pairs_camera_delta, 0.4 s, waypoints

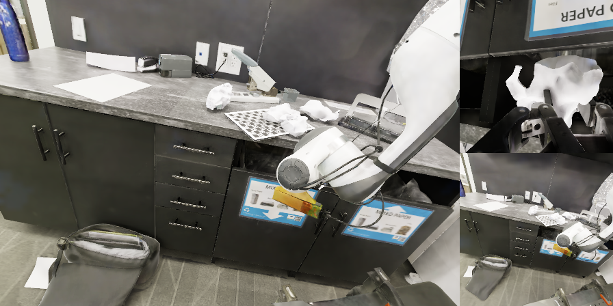R 276 75 792, 42 9 90, -84 -33 42, 35. Camera 347, 17 -83 -53

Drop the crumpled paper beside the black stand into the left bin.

position x=-10 y=-35 z=+102 rotation rx=+9.0 ry=+0.5 rz=-7.0 grip=-35
